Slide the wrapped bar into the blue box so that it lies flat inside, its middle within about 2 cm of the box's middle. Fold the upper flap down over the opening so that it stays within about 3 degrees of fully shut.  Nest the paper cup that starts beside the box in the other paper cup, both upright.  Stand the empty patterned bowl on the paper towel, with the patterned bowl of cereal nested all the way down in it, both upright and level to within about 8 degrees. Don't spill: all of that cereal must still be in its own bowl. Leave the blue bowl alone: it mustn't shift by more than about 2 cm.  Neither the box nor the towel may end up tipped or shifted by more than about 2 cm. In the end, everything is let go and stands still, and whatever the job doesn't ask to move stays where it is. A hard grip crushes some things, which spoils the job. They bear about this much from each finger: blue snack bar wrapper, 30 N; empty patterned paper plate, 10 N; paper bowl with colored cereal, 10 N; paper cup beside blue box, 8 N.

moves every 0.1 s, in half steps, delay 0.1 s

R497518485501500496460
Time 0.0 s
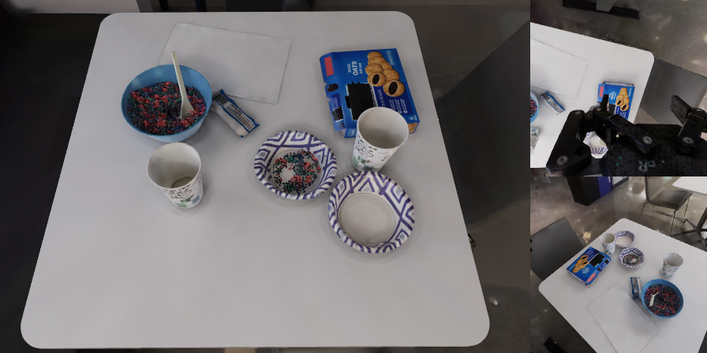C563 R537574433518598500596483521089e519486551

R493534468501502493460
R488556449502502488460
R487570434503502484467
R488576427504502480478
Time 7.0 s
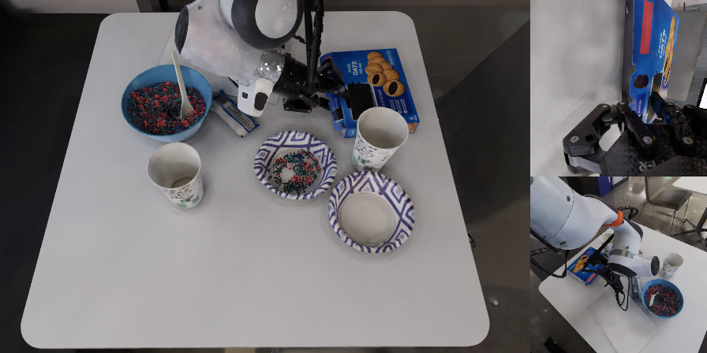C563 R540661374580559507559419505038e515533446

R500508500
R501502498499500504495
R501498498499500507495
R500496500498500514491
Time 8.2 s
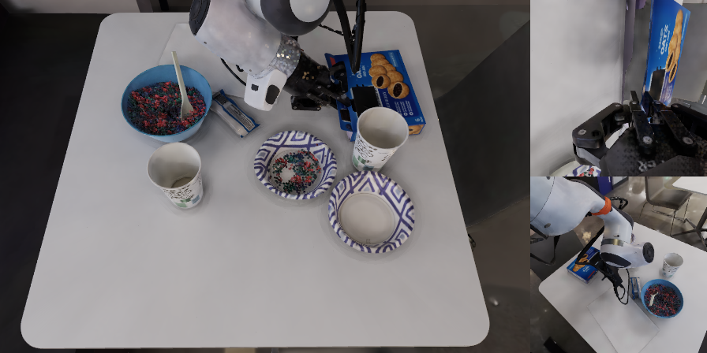C563 R541659371572569504569428508013e521528448

R478504526506500515500
R478504526506500515500
R481504526506500515500
R481504526506500515500
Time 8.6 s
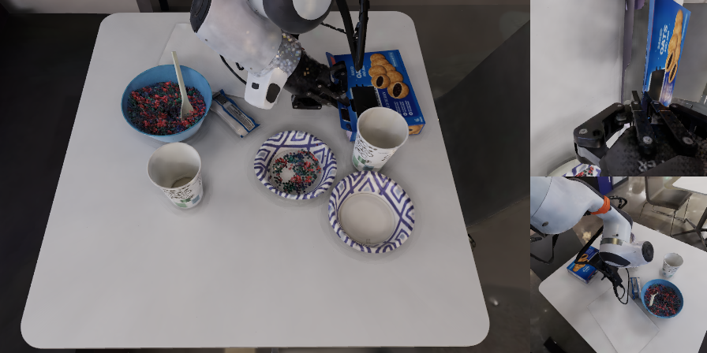C563 R541659371571570504570429508011e521527448

R482504524505500512500
R490504521504500508500
R494506516502500507500
R495506512
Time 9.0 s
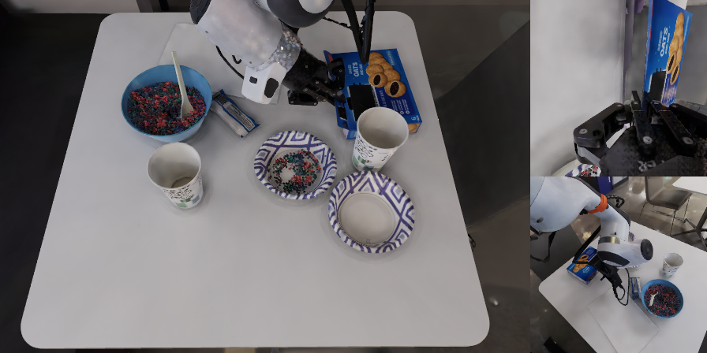C563 R539658373568573505573432506011e522525449

R498506509
R499504504
R499504502
R500504500
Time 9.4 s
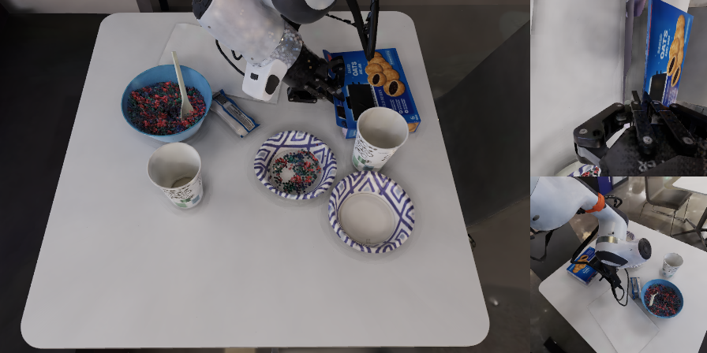C563 R539659374567574505574433506011e523524450

R500504500
R500504500
R500504500
R500504500
R500504500
R500504500
R500504500
R500504500501500498509
R500504500501500498509
R505494491502496491527
R512480479501494483520
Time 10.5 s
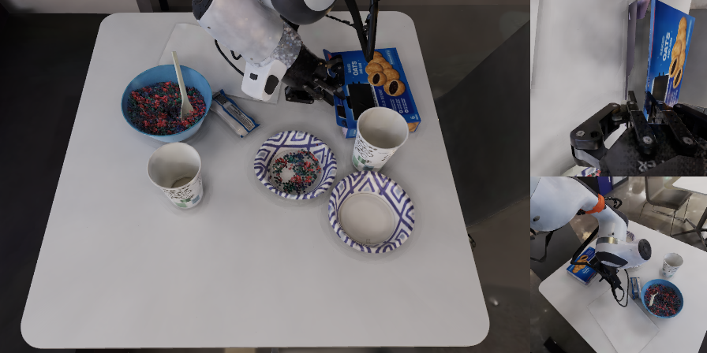C563 R538659375566575506574434506021e522524449

R517466470503494474537
R519452456501496467527
R518446450500498469518
R520444449499500470508
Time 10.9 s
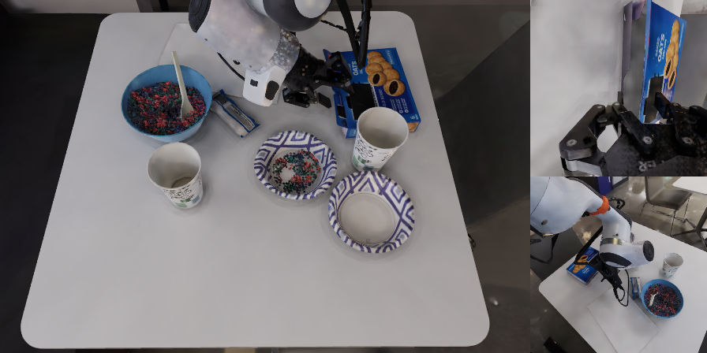C563 R539658375571570510569428506056e521527448

R519454456498502477500
R520462464498502483500
R523472470499502486500
R527478473497502487500
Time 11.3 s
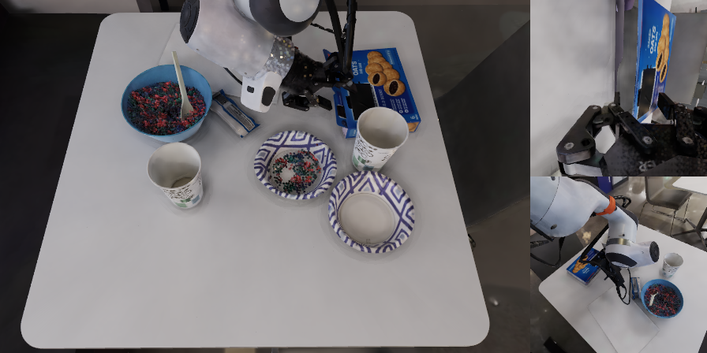C563 R540656372575565510565424506060e518529447

R532484474497502487500
R535486474496502489500
R529486472496502489500
R528486469495504491500
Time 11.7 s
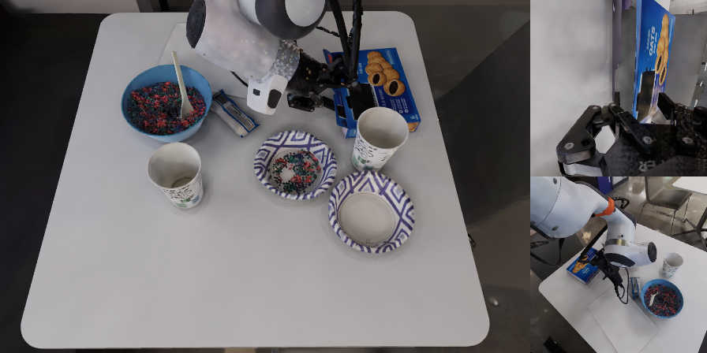C563 R543657373576564512564423506060e518530447

R525486466495504491500
R525486466494504492500
R528488466494504492500
R530490465494506492500
